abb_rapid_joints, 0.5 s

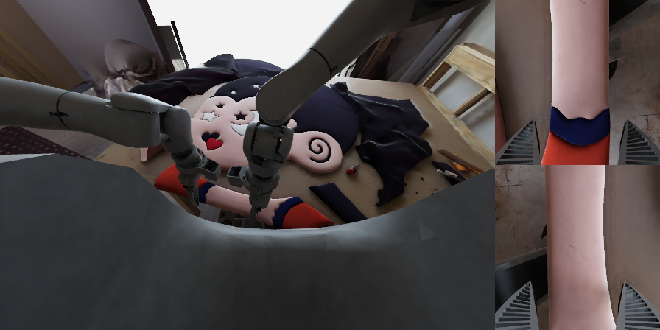R joints 25 -11 -126 -131 142 -35 -43, -30 -9 29, 0 0 -100, 95 -32 0, 119. L joints -10 71 125 -154 -3 64 -56, 39 204 29, 0 1 -100, -95 32 0, 119. Base. Head 0 54. Camera -227 27 557, 60 0 -80, 0 -100 0
T_ROB_R: MoveAbsJ [25.0,-10.7,-126.4,-130.8,142.4,-35.0,-43.0], vmax, fine, tool0;
T_ROB_R: g_MoveTo 119.0;
T_ROB_L: MoveAbsJ [-10.2,70.6,124.9,-154.2,-3.1,64.5,-56.5], vmax, fine, tool0;
T_ROB_L: g_MoveTo 119.2;
Set_base [0.0,0.0,0.0];
Set_head [-0.1,53.8];

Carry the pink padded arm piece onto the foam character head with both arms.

T_ROB_R: MoveAbsJ [25.0,-9.2,-128.2,-130.2,141.2,-33.4,-41.6], vmax, fine, tool0;
T_ROB_L: MoveAbsJ [-9.1,70.0,125.1,-153.4,-3.1,64.3,-55.2], vmax, fine, tool0;
T_ROB_L: g_MoveTo 119.0;
Set_base [-0.2,-0.1,0.0];
